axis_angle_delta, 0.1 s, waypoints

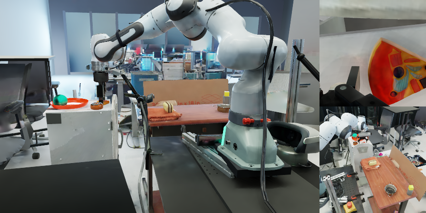R 501 548 89, -1 0 -100, -100 -1 1, 87. Camera -751 383 374, 97 -11 -24, -11 -99 0

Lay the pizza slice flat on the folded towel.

position: -0.2 -0.2 0.1; rotation: -0.32 -0.15 -0.94 1.0; gripper: 4.8
